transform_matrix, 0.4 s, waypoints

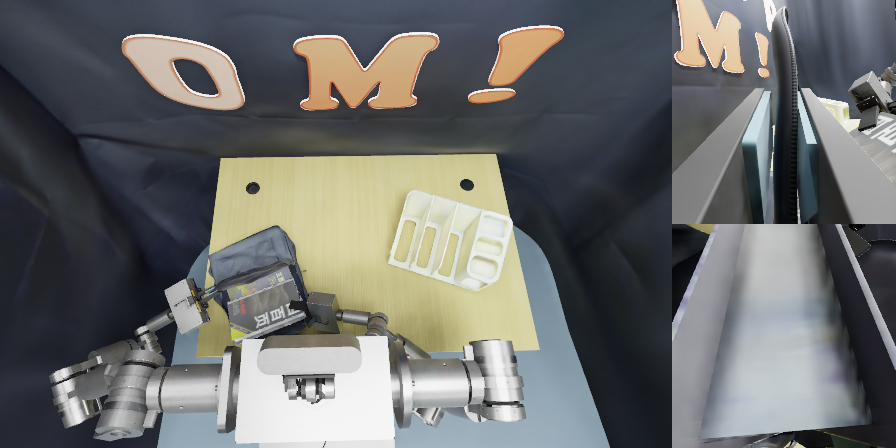R 223 89 148, 20 94 -28, 43 17 89, 29. L 273 332 220, 38 -87 30, -89 -43 -14, 10. Camera 16 -41 1334, 39 -1 -92, -2 -100 0
right matrix: -0.880 0.432 0.197 0.223 0.295 0.173 0.940 0.089 0.372 0.885 -0.279 0.148; gripper: 0.029
left matrix: -0.253 -0.891 0.378 0.273 0.217 -0.433 -0.875 0.332 0.943 -0.139 0.303 0.220; gripper: 0.010

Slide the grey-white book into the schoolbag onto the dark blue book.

right matrix: -0.891 0.405 0.204 0.253 0.284 0.147 0.948 0.104 0.353 0.903 -0.246 0.119; gripper: 0.022
left gripper: 0.004
